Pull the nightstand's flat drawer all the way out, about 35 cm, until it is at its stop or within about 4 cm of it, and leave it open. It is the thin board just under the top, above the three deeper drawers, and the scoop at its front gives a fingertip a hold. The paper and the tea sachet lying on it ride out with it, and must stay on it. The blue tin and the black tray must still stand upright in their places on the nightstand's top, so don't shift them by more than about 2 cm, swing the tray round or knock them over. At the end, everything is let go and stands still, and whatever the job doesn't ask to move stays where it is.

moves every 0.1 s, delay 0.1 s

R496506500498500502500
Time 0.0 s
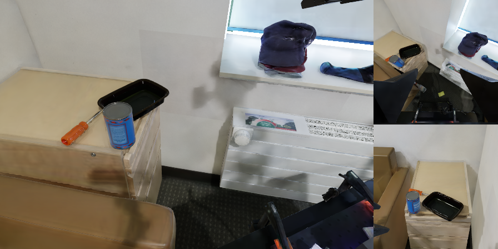C541 R559521359473568568592498539087

R492512501497501504500
R482528502493502509500
R474540502491502512500
R468552503489502514500
R465557504488502515500
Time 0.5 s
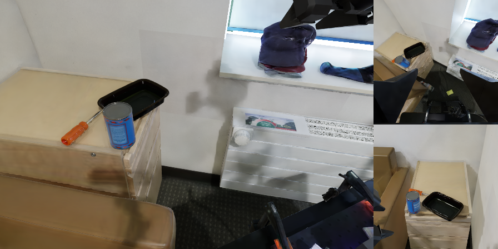C541 R550537360464571561592516535087

R463561503488502515500
R463561503489503515500
R463561503489503514500
R464560504489502514500
R464560503490502513500
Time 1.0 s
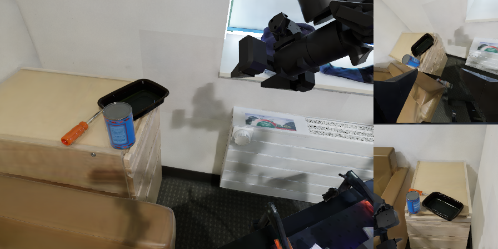C541 R532568362449570550586545525087

R464560503490502513500
R463560504490502513500
R463560504490502513500
R462559504491503513500
R462558504491502513500
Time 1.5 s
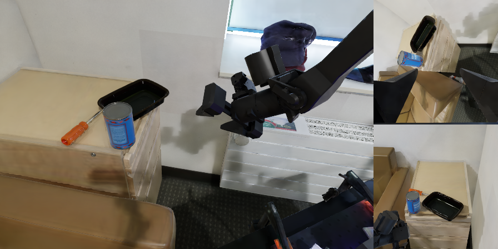C541 R515599364436565542575566512087

R461558504490502513500
R461558505490502513500
R460553505490502513500
R461550504491502513500
R466538504492502511500
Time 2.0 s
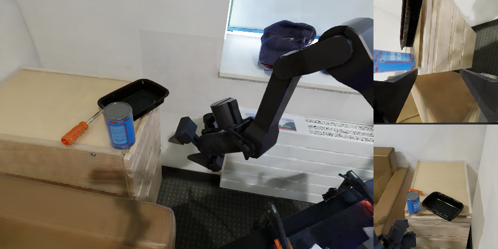C541 R496628366424555535558581497087

R471529504493502509500
R479517503495501506500
R486509502497501503500
R494503501
R497500501
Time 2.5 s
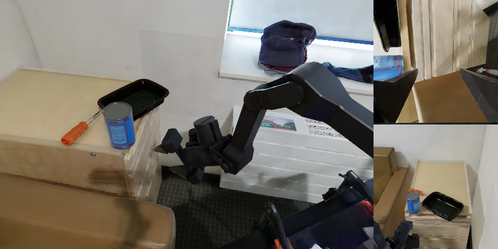C541 R487637367420551533550586490087

hold
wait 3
R492500502500500501500
R484500505501500502500
R474500507501500503500
R468500507500500503500
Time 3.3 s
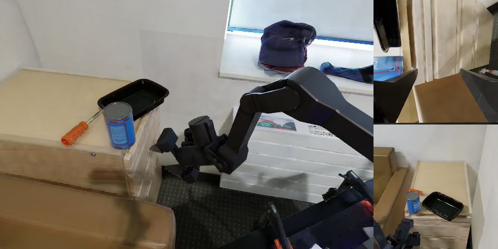C541 R481637369419548533548587491087

R470499508500500503500
R474500506
R480502503
R483502502
R489503501
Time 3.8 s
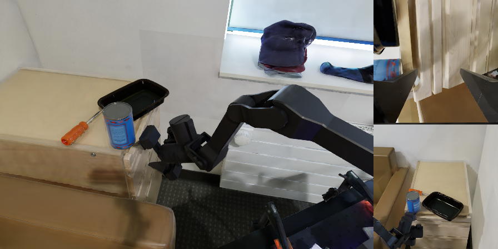C541 R469638372418546533546588491087

R493503501
R498506501
R500509501
R504508500
R507508498
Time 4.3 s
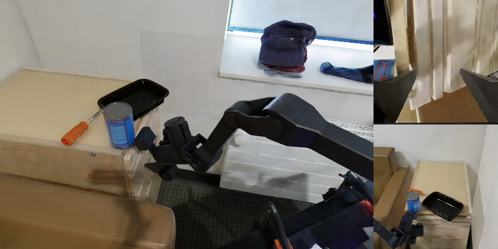C541 R467640373417545533545589492087

R519507497
R528506497
R541505496499501497500
R549506495499501495500
R560504493498500488500
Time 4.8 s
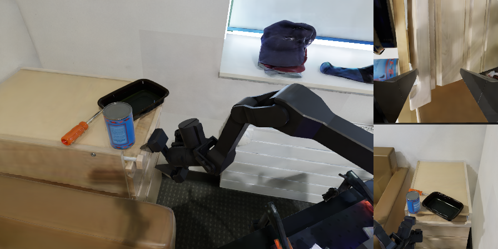C541 R481640371418547534547588492087

R567503492497499482500
R573500491496498475500
R575499490494498471500
R575496491493497469500
R574495491492497468500
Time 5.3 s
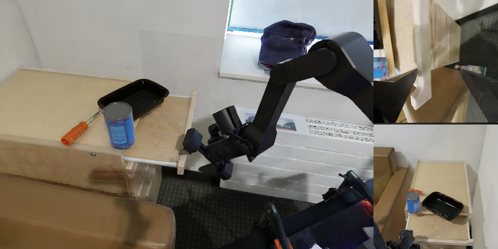C541 R515637366442578525578562487087

R572495490491497470500
R570494490490497472500
R563496491491497478500
R557497492493498482500
R548499492495499488500
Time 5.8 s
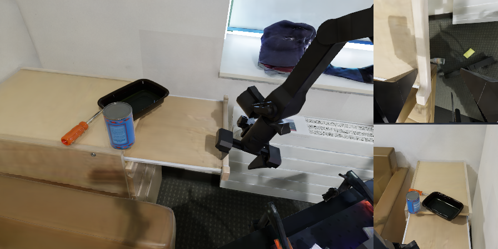C541 R547633361478597509596524485087

R541500492496499492500
R531500494497500496500
R522499495498500498500
R513496496
R507493497
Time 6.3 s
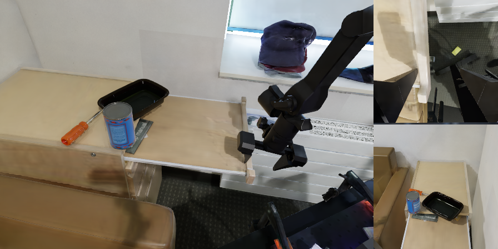C541 R561632358485599505598515485087

R503491500
R502491501
R501495500
R500498499
hold
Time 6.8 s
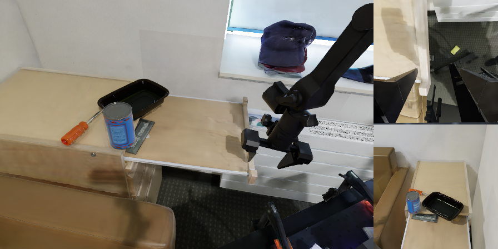C541 R562629358485599504598515485087

hold
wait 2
R500494500
R500489501
R500477500
R501468500
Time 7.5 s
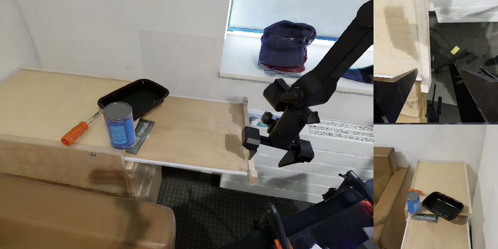C541 R562625358485599505598515485087

R500467500
R500471500
R500480500
R500487500
R500494500
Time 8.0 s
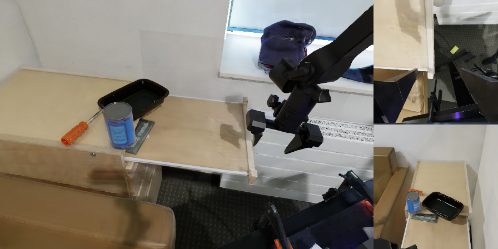C541 R562613358485599504598515485087

R499498500
hold
hold
hold
hold
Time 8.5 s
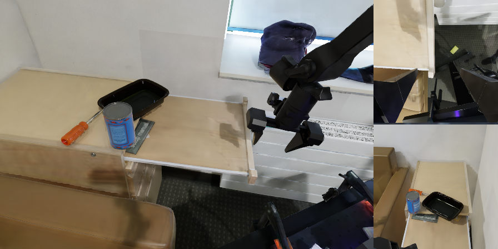C541 R562612358485599504598515485087

hold
hold
hold
hold
hold
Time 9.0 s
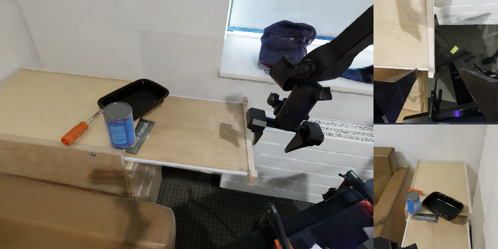C541 R562612358485599504598515485087

hold
hold
hold
hold
hold
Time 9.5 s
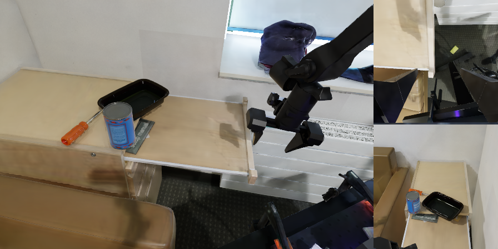C541 R562612358485599504598515485087

done
